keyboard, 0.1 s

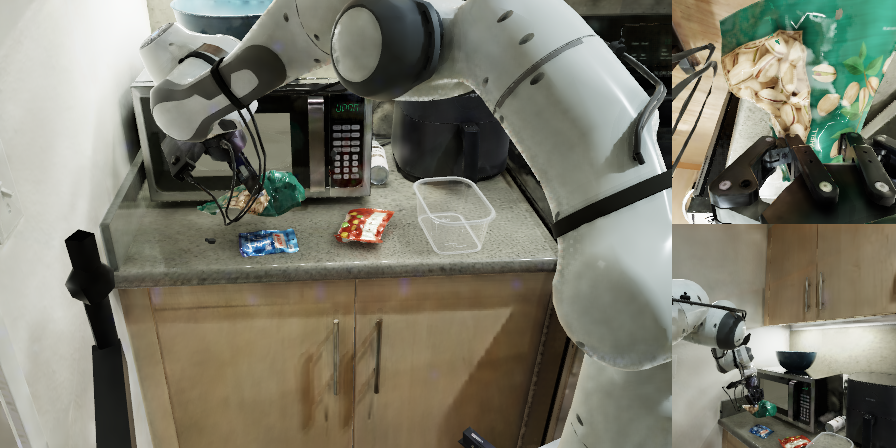R -145 536 1007, 38 91 17, -38 -1 92, 36. Camera 651, 0 51 86, 100 0 0

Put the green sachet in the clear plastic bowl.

> x36
